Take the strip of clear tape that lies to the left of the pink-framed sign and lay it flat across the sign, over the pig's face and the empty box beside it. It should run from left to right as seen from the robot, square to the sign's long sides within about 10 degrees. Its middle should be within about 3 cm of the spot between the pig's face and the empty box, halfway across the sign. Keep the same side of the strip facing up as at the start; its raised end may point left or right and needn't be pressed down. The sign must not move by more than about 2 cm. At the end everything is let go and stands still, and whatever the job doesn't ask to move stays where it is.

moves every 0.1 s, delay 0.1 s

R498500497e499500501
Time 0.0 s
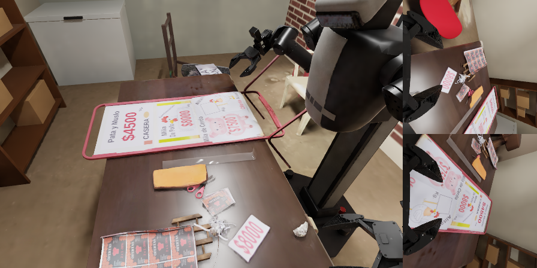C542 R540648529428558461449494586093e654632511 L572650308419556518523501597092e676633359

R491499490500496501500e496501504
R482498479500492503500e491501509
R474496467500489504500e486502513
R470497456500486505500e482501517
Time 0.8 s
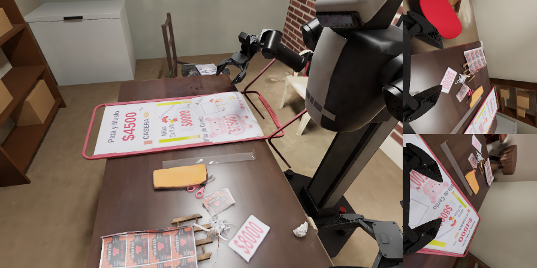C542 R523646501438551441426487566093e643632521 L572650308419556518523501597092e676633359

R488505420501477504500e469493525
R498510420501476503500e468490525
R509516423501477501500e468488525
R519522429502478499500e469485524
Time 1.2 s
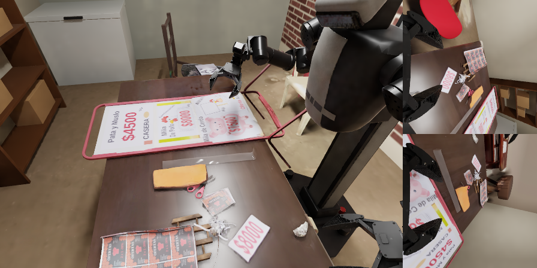C542 R519648470456549424410481540093e631629531 L572650308419556518523501597092e676633359

R528528437503479498500e469483523
R534533448503481497500e472481522
R540537460504483495500e474479520
R543540473505485494500e476478519
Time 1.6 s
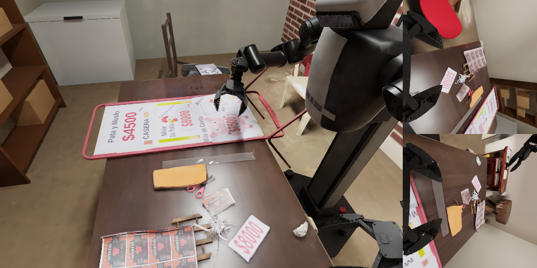C542 R530659446480552417402483513093e619622540 L572650308419556518523501597092e676633359

R543540484505487494500e479477517
R542540494506489493500e482478515
R540538502506492493500e485478513
R536533507505494494500e488479512
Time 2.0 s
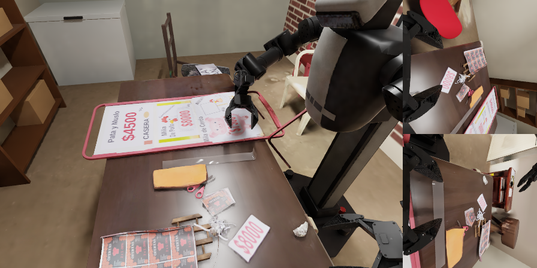C542 R546674440499559419401491495093e612614547 L572650308419556518523501597092e676633359

R532529511505495494500e491482510
R525523512505497495500e493485507
R517517510503498497500e495489506
R510510507502499498500e497493503
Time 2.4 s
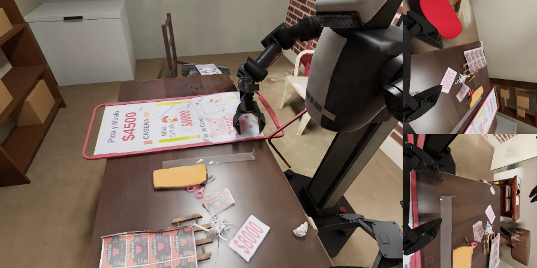C542 R558684444508563423401498489093e608607550 L572650308419556518523501597092e676633359

R504504504e499497502
R501501502
hold
hold
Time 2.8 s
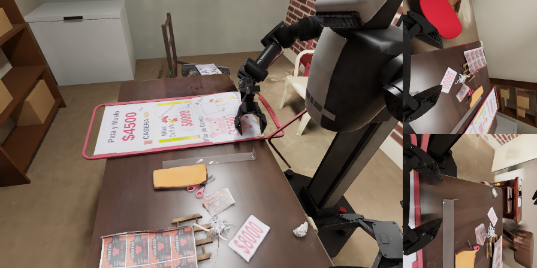C542 R560686445509564424401500488093e608606551 L572650308419556518523501597092e676633359

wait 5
R500504495500500500470
R501508491500500500470
R503510487499500500474
R503510488499500500488
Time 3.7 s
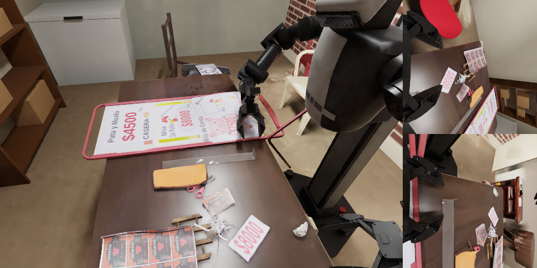C542 R560688443508565424401499489069e608608550 L572650308419556518523501597092e676633359

R502509489
R501509488500501499472
R501510488500501499472
R502510487500500500478
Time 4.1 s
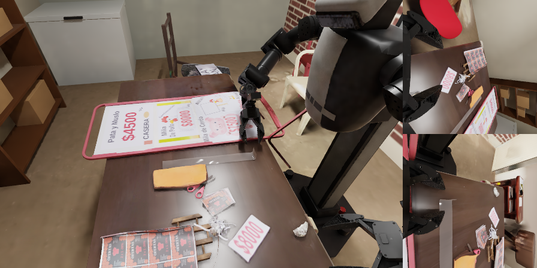C542 R561692439508564424401500489050e608613547 L572650308419556518523501597092e676633359

R501511488500500500492
R501508489
R501508490500500500491
R502509489500500500491
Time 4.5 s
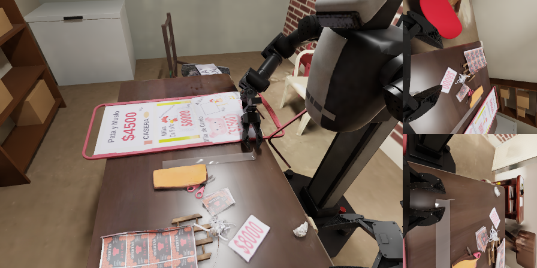C542 R561695435508564424401500489034e608617544 L572650308419556518523501597092e676633359

R502507490500500500493
R501504494500500500471
R499501497500500500473
R499501499500500500481
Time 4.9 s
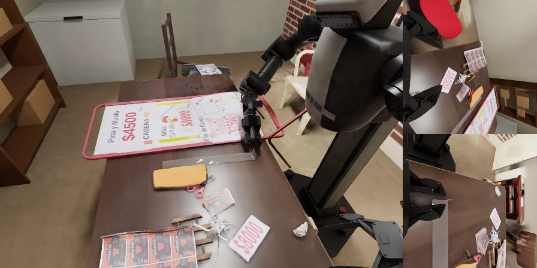C542 R562697433508565424401500489010e608619542 L572650308419556518523501597092e676633359

hold
hold
hold
R501485499
R501470499
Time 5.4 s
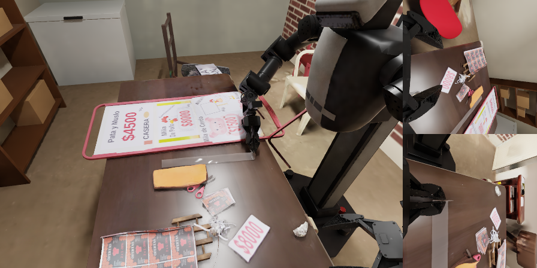C542 R562697432508565424401500489002e608619542 L572650308419556518523501597092e676633359

R499461500
R499462501
R499478501
R499493501
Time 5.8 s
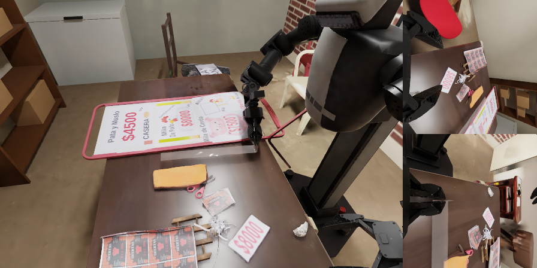C542 R562684432508564424401500489002e607614546 L572650308419556518523501597092e676633359

hold
hold
R495500504500507500498
R489499507500513500498
R491500508500512499498
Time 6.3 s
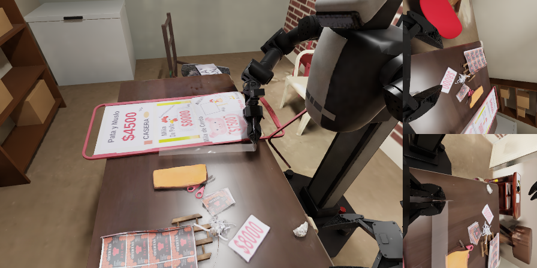C542 R559683433503564423400499496002e608613547 L572650308419556518523501597092e676633359

R491500507500512500498
R489500507500513500498
R491500507500511499498
R490500507500512500498
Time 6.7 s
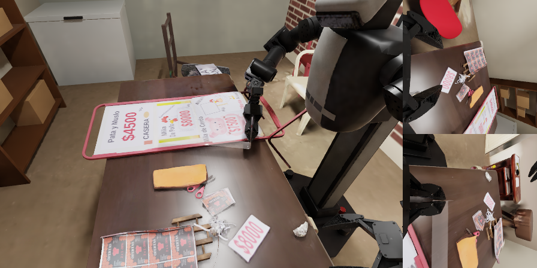C542 R555683436489564424401500514002e612611549 L572650308419556518523501597092e676633359

R489500508500514500498
R492500507500512499498
R491500506500511500498
R488499505500513500498
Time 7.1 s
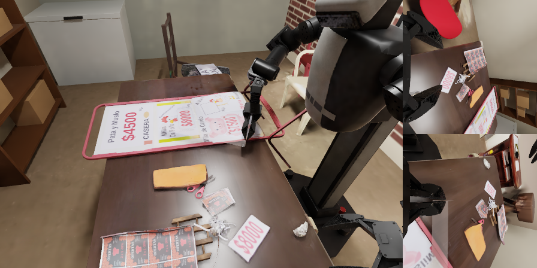C542 R550683439475565428405500532002e616610549 L572650308419556518523501597092e676633359

R491499504499512500498
R490498504499512500498
R489499506499514500498
R490498505499512500498
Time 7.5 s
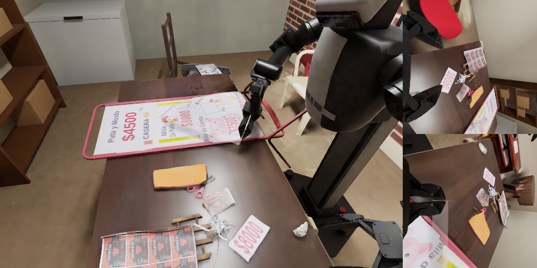C542 R545683442462565434413499549002e620612548 L572650308419556518523501597092e676633359

R491499505499512499498
R488498506500514500498
R490498504499512500498
R490498503499512500498
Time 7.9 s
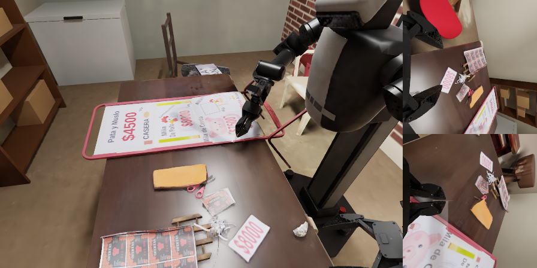C542 R541683445451565442423499564002e625616545 L572650308419556518523501597092e676633359

R488500507500514500498
R490499504499512500498
R489500505499512500498
R488501506499514500498
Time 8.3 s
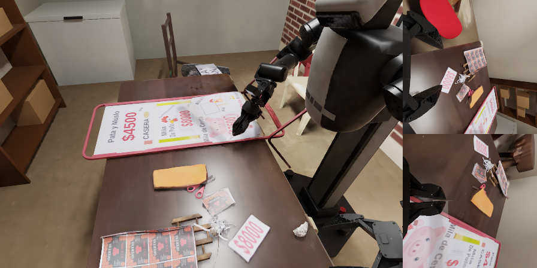C542 R536683448441565452436499577002e629621540 L572650308419556518523501597092e676633359

R490501504499512500498
R490503505499512499498
R488504506499514499498
R488503505499513500498
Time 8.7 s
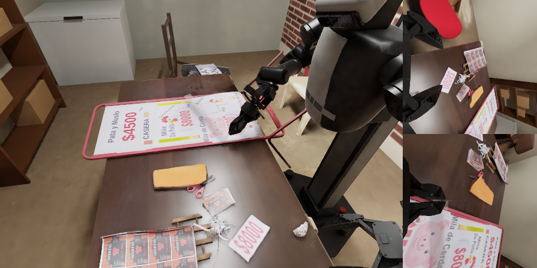C542 R532684451433565464452499588002e633627533 L572650308419556518523501597092e676633359

R490504504499512500498
R489506506500512500498
R488506506500512500498
R493503503500507500498
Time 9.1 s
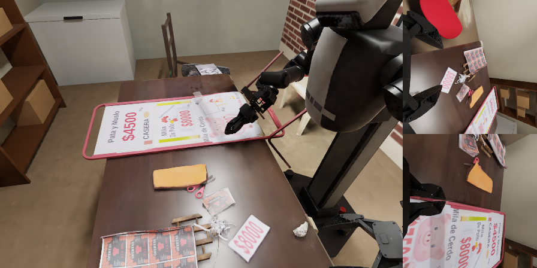C542 R527686454427565476468499595002e636632525 L572650308419556518523501597092e676633359

R494505502499509500498
R491507505500513500498
R492506502499511500498
R495506500499505500498
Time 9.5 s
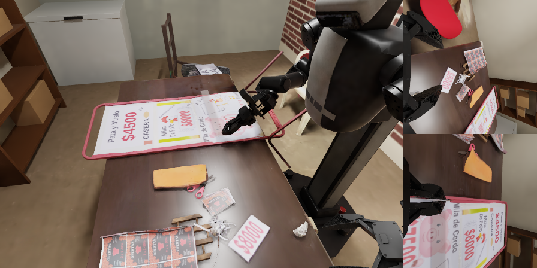C542 R524688456425565487483499598002e638636518 L572650308419556518523501597092e676633359

R497509500
R499508499
R499505498
R499502498499500500531
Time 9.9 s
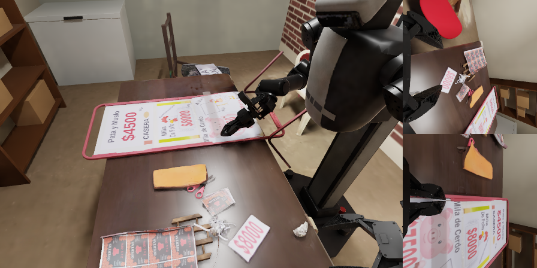C542 R523691457425565489485499599002e638637515 L572650308419556518523501597092e676633359

R499500498499500500531
R499499499499500500525
R499499499500500500509
hold
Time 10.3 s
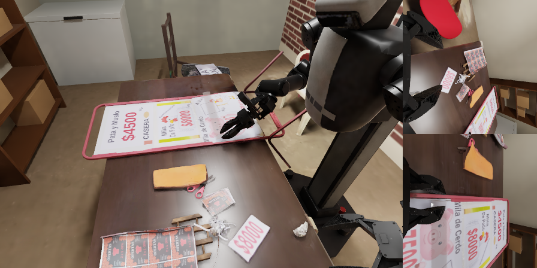C542 R523692456425565489485500599031e638637515 L572650308419556518523501597092e676633359

hold
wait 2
R504482500500500500505
R508463501500500500505
R507451501499500501509
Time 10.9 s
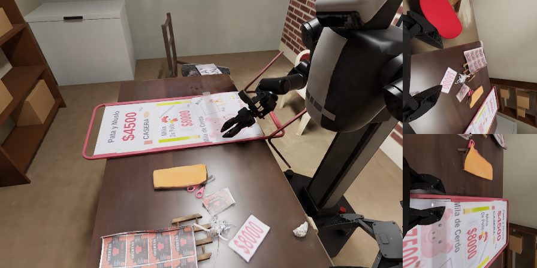C542 R525687456425566489485499599033e638637515 L572650308419556518523501597092e676633359

R507451502499501501507
R503470502
R499489501
hold
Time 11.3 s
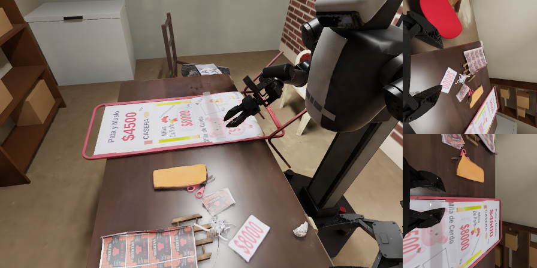C542 R527673456424565489486500599041e639638514 L572650308419556518523501597092e676633359

hold
hold
hold
hold
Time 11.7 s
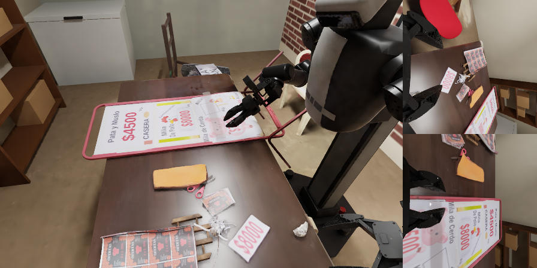C542 R527673456424565489486500599041e639638514 L572650308419556518523501597092e676633359

hold
hold
hold
hold
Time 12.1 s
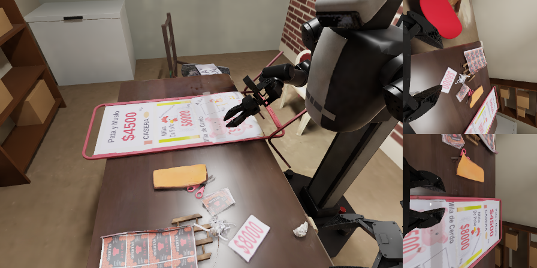C542 R527673456425565489486500599041e639638514 L572650308419556518523501597092e676633359

hold
hold
hold
hold
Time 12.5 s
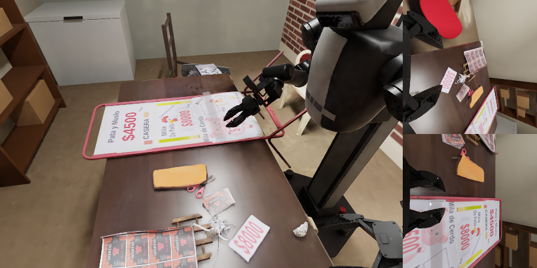C542 R527673456425565489486500599041e639638514 L572650308419556518523501597092e676633359

done
